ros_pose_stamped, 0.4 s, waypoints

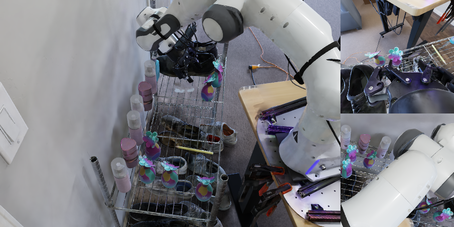R 261 -484 -59, -62 34 -70, 51 86 -4, 87. Camera 448 477 856, -5 -64 -77, -100 8 -1
pose: {position: {x: 0.2615, y: -0.4842, z: -0.0591}, orientation: {x: -0.253, y: -0.887, z: -0.086, w: 0.376}}
gripper: {position: 0.0873}

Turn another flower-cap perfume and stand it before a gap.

pose: {position: {x: 0.2602, y: -0.5127, z: -0.0697}, orientation: {x: -0.170, y: -0.907, z: -0.071, w: 0.378}}
gripper: {position: 0.0876}
